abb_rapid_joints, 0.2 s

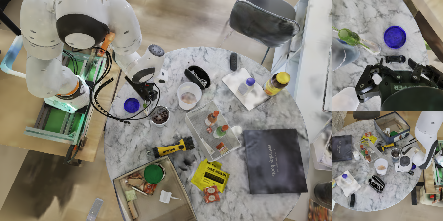R joints 18 24 0 -152 -31 160 -3, 299 95 25, -19 -25 -95, -78 63 0, 88. Camera 498 -303 1166, -5 28 -96, 98 19 0
MoveAbsJ [18.2,24.2,-0.1,-151.6,-31.2,159.7,-2.8], vmax, fine, tool0;
g_MoveTo 87.8;

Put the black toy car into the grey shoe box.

MoveAbsJ [18.5,26.0,-0.1,-150.4,-30.4,158.7,-2.2], vmax, fine, tool0;
